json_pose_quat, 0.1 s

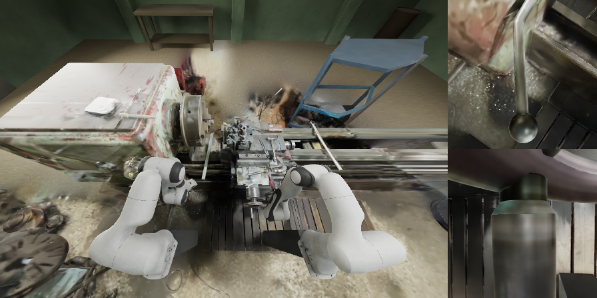R 254 -295 -279, -4 13 -99, -1 -99 -13, 10. L 368 406 -232, 7 5 -100, 57 -82 -1, 7. Camera 62 85 962, 53 0 -85, 0 -100 0
{"right": {"position": [0.254, -0.295, -0.279], "rotation": [0.067, -0.998, 0.001, 0.019], "gripper": 0.010}, "left": {"position": [0.368, 0.406, -0.232], "rotation": [0.016, -0.953, -0.299, -0.040], "gripper": 0.007}}

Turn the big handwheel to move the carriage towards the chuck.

{"right": {"position": [0.250, -0.331, -0.319], "rotation": [0.065, -0.998, -0.002, 0.023], "gripper": 0.007}, "left": {"gripper": 0.008}}
